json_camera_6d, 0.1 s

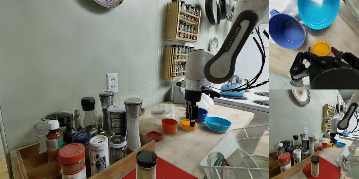R 272 162 720, -2 98 21, -16 21 -97, 87. Camera 332, 1 -98 -20
{"arm": {"position": [0.272, 0.162, 0.720], "rotation": [0.987, 0.052, -0.151, -0.158, 0.205, -0.966], "gripper": 0.087}}

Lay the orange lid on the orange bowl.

{"arm": {"position": [0.272, 0.115, 0.714], "rotation": [0.989, 0.044, -0.141, -0.147, 0.195, -0.970], "gripper": 0.087}}
